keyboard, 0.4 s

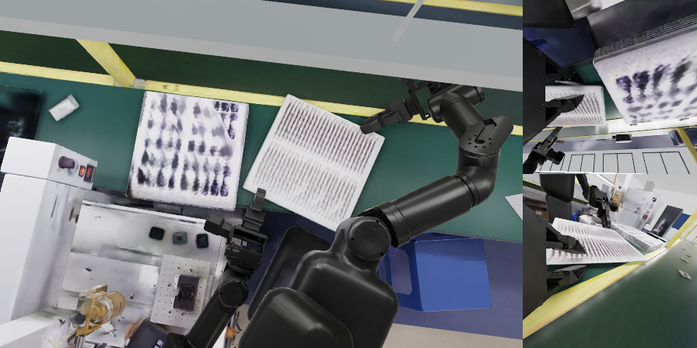R 331 1131 324, -80 52 -30, 27 76 59, 26. L -5 1136 110, 19 63 75, 28 -77 58, 23. Camera 1158, 0 99 15, 100 0 0

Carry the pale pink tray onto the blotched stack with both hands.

R> a1 r1 s1 x26 L> a1 r1 w1 x23
